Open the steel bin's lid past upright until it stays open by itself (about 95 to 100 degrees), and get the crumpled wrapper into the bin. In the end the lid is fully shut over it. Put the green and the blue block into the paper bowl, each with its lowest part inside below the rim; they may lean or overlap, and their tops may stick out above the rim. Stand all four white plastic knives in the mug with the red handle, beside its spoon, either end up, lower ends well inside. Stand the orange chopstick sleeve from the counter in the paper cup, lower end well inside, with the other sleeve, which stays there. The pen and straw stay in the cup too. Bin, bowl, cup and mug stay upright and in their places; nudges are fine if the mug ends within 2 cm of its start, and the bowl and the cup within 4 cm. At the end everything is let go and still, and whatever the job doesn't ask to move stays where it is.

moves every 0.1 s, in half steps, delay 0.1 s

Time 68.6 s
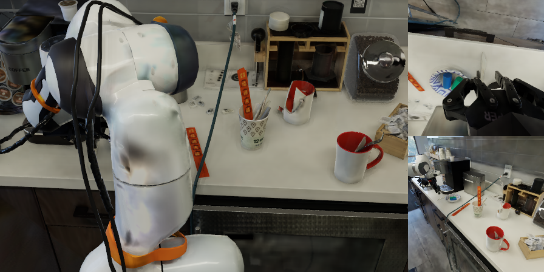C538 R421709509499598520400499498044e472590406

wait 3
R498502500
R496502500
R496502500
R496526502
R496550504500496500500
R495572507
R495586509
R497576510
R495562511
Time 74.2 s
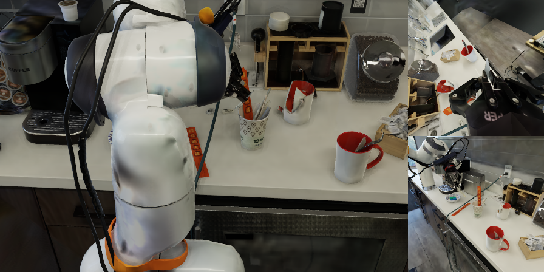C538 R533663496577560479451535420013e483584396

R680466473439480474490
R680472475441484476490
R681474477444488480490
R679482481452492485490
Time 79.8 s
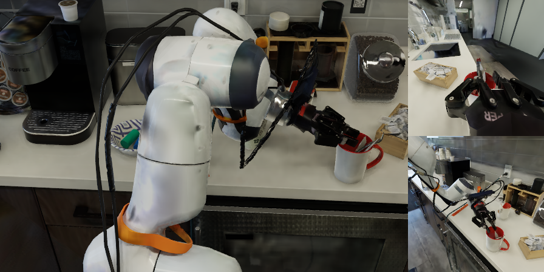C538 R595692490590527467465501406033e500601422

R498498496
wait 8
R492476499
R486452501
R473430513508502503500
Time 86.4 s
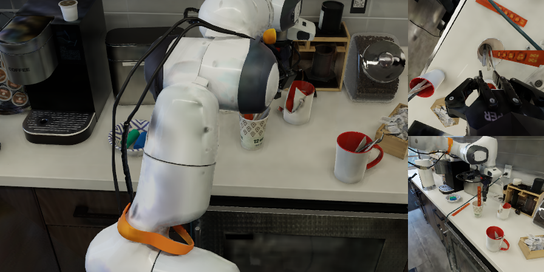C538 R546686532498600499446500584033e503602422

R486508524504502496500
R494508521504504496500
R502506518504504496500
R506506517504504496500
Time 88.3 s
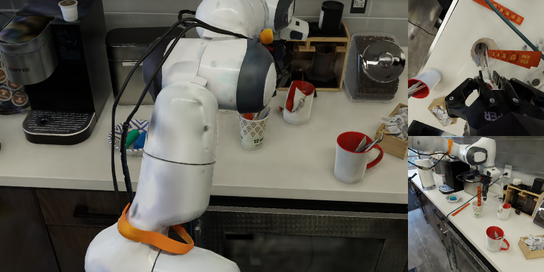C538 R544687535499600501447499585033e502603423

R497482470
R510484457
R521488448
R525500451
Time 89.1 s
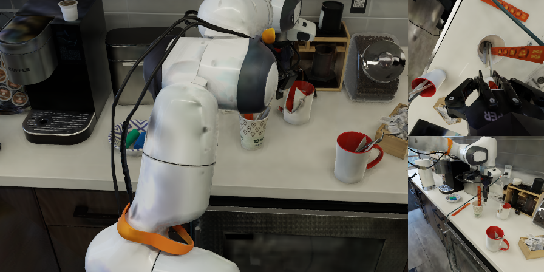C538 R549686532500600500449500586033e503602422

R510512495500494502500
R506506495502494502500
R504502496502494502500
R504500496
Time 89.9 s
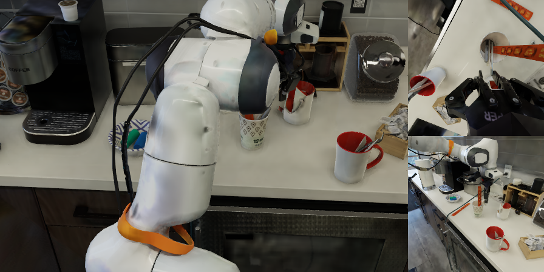C538 R551687532500600500447500585033e504603422

R494502497
R492500497
R492498497
R492496499
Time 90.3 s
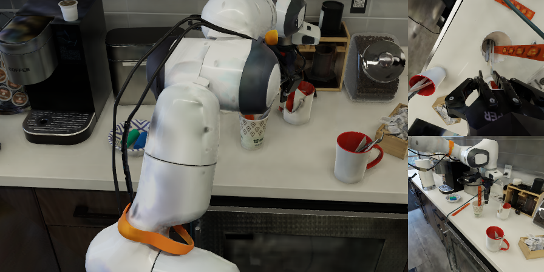C538 R552688531500600500447500585033e504603422

R492494499
R494494499
R496496498
R498498498
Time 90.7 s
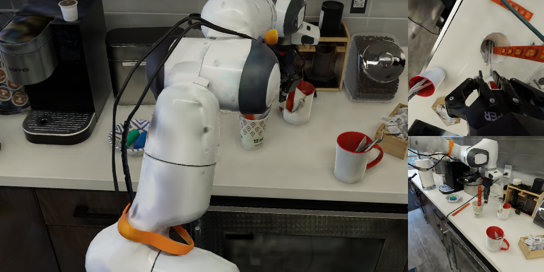C538 R551688531499600501447499585033e504602422

hold
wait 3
R500480500
R500462500
R500446500
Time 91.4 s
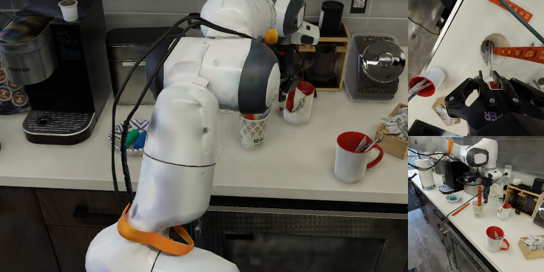C538 R551687531500600501447499585033e504601421

R500438498
R500452498
R500470500
R502486502
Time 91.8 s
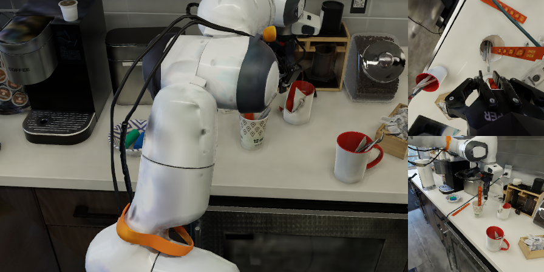C538 R550679531500600503447498585033e503600419

R502496502
R503498506
R505500508
R505504510
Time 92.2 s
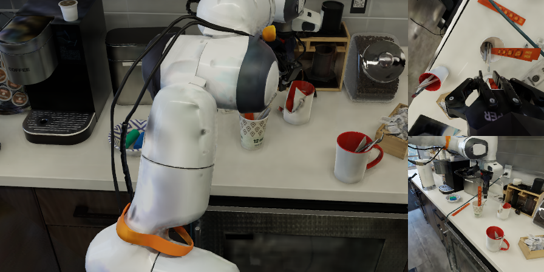C538 R550678530499600501447499585033e503600420

R505506508
R503504506
hold
hold
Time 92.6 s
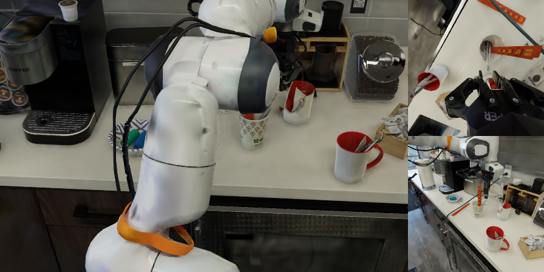C538 R551679531499600501447499585033e504601421

R500496498
R500498496
R498498496
R498500496
R498500496
R498500496
R498500496
R498500496
R508502483
R517504470
R524510461
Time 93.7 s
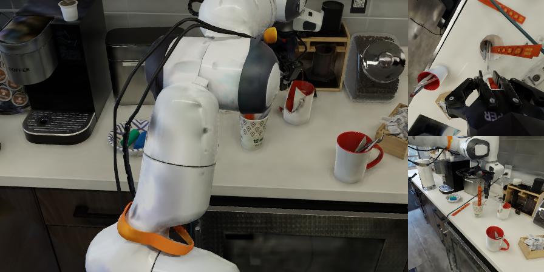C538 R551679531499600500447499585033e504601421

R527516455
R519530466
R510542479
R503548488
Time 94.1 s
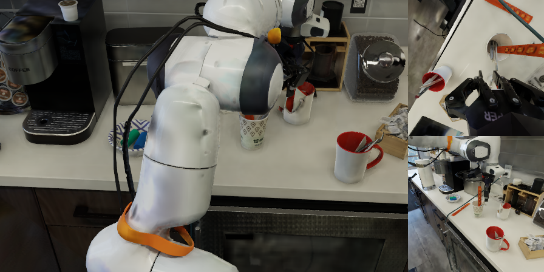C538 R555682526498600499447500585033e505600419

R499548492
R500532496
R502518498
R497506508
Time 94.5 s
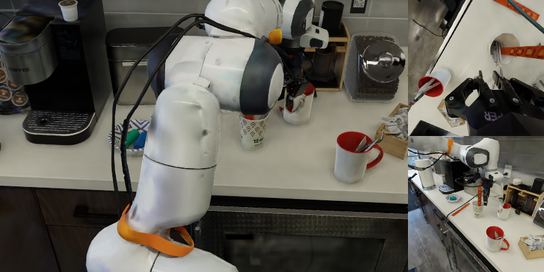C538 R555688525498600499447500585033e505600419

R492502517
R488502523
R485500530
R484500536
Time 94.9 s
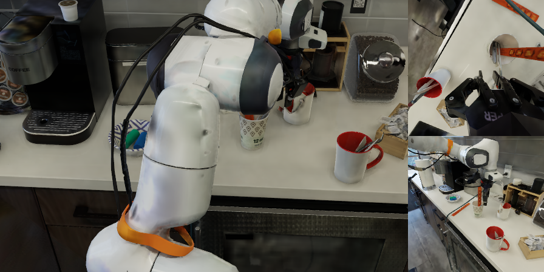C538 R553688526498600499447500585033e504600419

R486500540
R486502544
R486504544
R486506544
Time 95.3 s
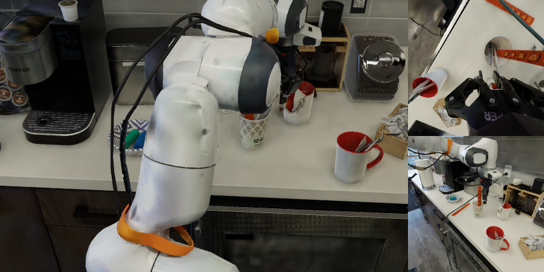C538 R550687529498600500445499584033e504601420

R486506542
R491506533
R497504524
R502504518
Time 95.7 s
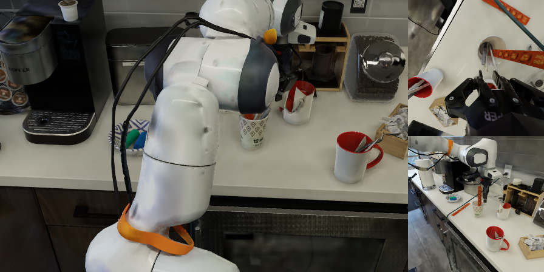C538 R548688532498600501445499584033e504602422

R503502514
R503502514
R501504512
R501504508
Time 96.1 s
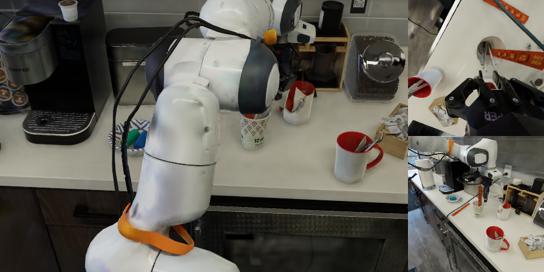C538 R548688534499600501446498584033e504603423

R502502504
hold
R506498497
R504498496
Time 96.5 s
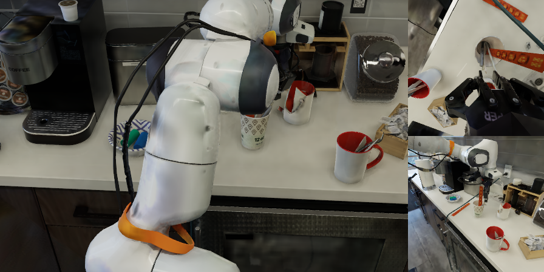C538 R548688535499600501447499585033e504604424

R504498496
hold
hold
hold
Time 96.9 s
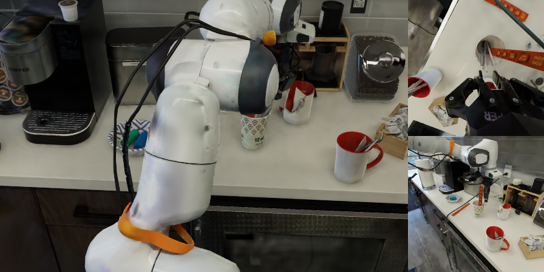C538 R549688534499600501447499585033e504604424

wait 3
R501500492
R501500486
R498504480
R495506474
R489510473
R485510473
R488506479
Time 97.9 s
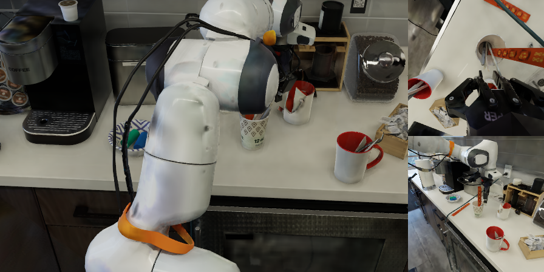C538 R548689532499600499447500585033e503603423

R490502485
R495500490
R497500492
R497500494
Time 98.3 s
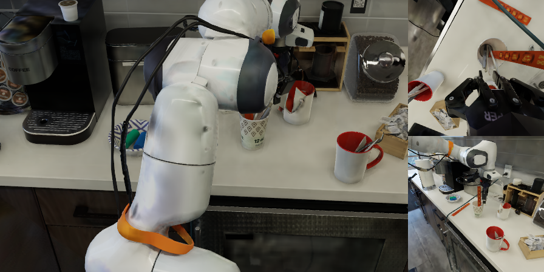C538 R547690531498600499447500585033e503602422

R497500494
R497500492
R497500492
R497502494
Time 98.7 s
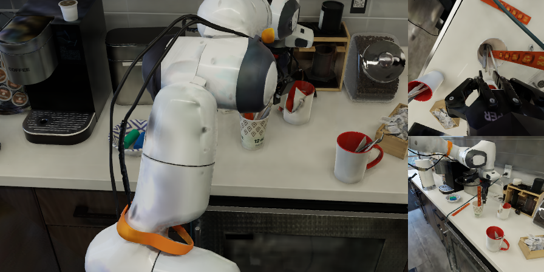C538 R547690531499600501447499585033e502601421

hold
hold
hold
R500500504
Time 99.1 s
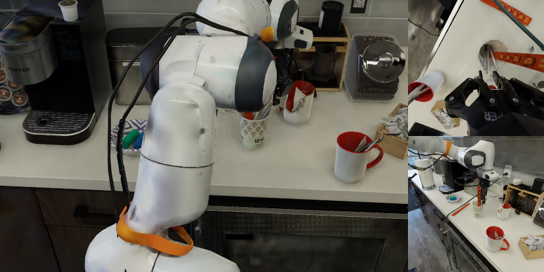C538 R547690530499600501447499585033e502600420

R500500504
R500500504
R499504508500500500493
R499508510500500500493
R499512510500500500495
R499518510
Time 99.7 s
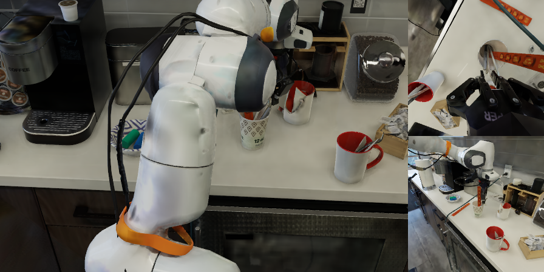C538 R546690530500600501447499585025e502600420

R501520508
R501522508
R503518508
R503514508
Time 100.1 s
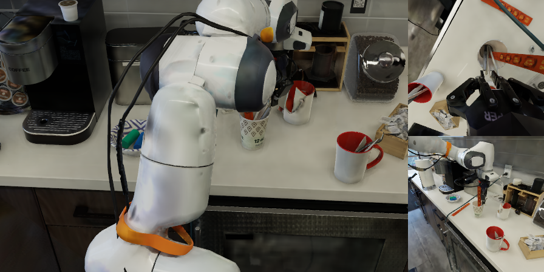C538 R546691530500600501447499585025e502601420

R503512508
R503510508
R503510508
R503510508
R501506506
